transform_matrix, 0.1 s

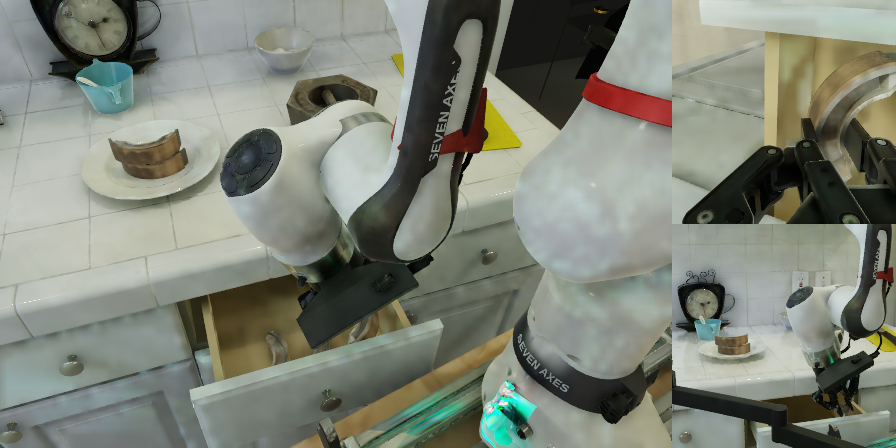R 238 102 128, 2 -43 -90, 14 90 -42, 27. Camera -130 374 714, 62 -38 -69, -51 -86 1
matrix: -0.990 0.140 0.019 0.238 0.119 0.897 -0.425 0.102 -0.077 -0.418 -0.905 0.128; gripper: 0.027

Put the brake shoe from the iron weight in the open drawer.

matrix: -0.986 0.165 -0.034 0.241 0.165 0.900 -0.403 0.114 -0.036 -0.403 -0.914 0.073; gripper: 0.000
